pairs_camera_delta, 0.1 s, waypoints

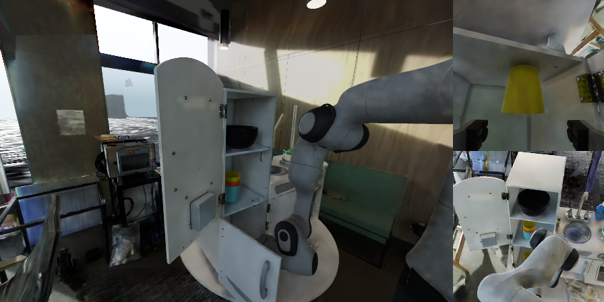R 83 428 747, -76 18 63, -61 17 -78, 76. Camera 755, 2 -97 -23

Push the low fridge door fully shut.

position x=+7 y=-14 z=-8 rotation rx=-0.1 ry=-1.3 rz=-0.2 grip=+2
